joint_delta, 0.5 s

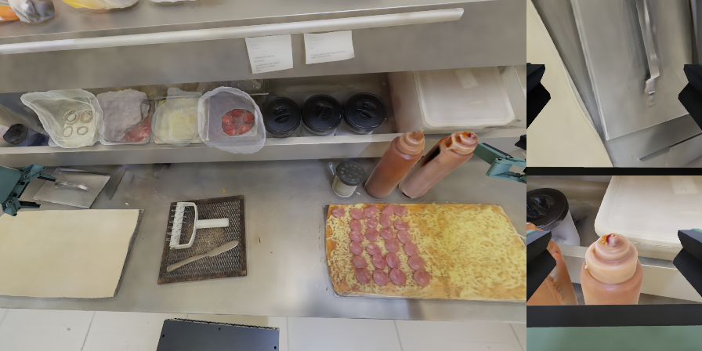R joints 95 -57 -33 -88 74 73 -41, 584 -683 276, 91 24 -35, 25 -97 0, 73. L joints 46 94 -100 -97 8 121 -78, 538 471 85, 30 8 -95, 92 -30 27, 75. Camera 290 -275 624, 52 10 -85, 7 -99 -8

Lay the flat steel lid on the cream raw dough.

R500500500500500500500502 L490531474533593447400500
